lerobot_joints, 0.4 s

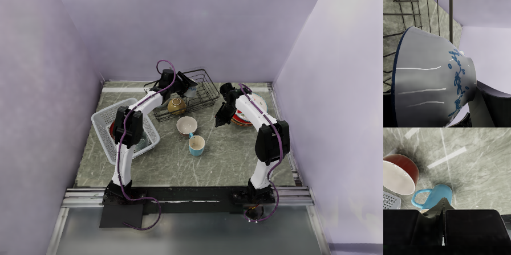R joints 18 105 88 -62 -7 52, 332 -146 137, 15 17 -97, -52 -82 -22, 0. L joints -23 130 106 -3 18 -68, 549 -18 178, 66 -62 -42, 15 -44 89, 59. Camera -178 3 969, 51 -2 -86, -1 -100 1
{"right_j1.pos": 18.1, "right_j2.pos": 104.9, "right_j3.pos": 88.5, "right_j4.pos": -62.2, "right_j5.pos": -6.8, "right_j6.pos": 51.9, "right_grip.pos": 0, "left_j1.pos": -22.8, "left_j2.pos": 129.7, "left_j3.pos": 105.6, "left_j4.pos": -2.9, "left_j5.pos": 18.5, "left_j6.pos": -68.4, "left_grip.pos": 64}

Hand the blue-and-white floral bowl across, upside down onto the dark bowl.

{"right_j1.pos": 18.1, "right_j2.pos": 104.9, "right_j3.pos": 88.5, "right_j4.pos": -62.2, "right_j5.pos": -6.8, "right_j6.pos": 51.9, "right_grip.pos": 0, "left_j1.pos": -23.1, "left_j2.pos": 132.7, "left_j3.pos": 102.4, "left_j4.pos": 2.5, "left_j5.pos": 18.3, "left_j6.pos": -71.0, "left_grip.pos": 20}
